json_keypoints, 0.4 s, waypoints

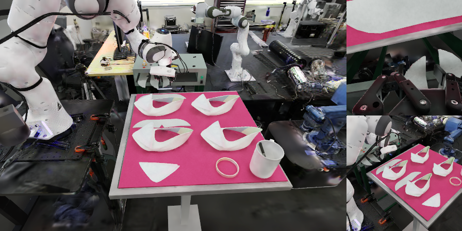R 515 372 42, 1 25 -97, -98 20 4, 61. Camera 531 -680 632, 2 78 -63, 100 -4 0
{"arm": {"points": [514.7, 342.6, 158.8, 555.1, 364.0, 40.7, 475.4, 380.0, 44.3]}}

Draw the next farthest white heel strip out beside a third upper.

{"arm": {"points": [516.7, 352.2, 140.2, 557.7, 374.4, 22.4, 478.0, 391.7, 26.2]}}
